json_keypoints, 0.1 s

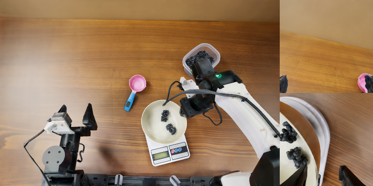R 259 -134 109, -8 20 -98, 35 -91 -22, 34. L 245 248 188, 100 -1 -10, 1 -97 23, 88. Camera 71 33 827, 34 1 -94, 2 -100 0
{"right": {"points": [269.0, -159.0, 225.6, 249.8, -110.0, 114.5, 268.8, -158.8, 102.7]}, "left": {"points": [125.8, 250.0, 199.7, 245.8, 195.7, 200.9, 244.7, 301.1, 175.5]}}

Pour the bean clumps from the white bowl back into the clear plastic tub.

{"right": {"points": [264.3, -149.4, 206.3, 243.4, -100.5, 95.3, 262.5, -150.2, 83.2]}, "left": {"points": [125.8, 250.0, 199.7, 245.7, 195.7, 201.0, 244.7, 301.1, 175.7]}}
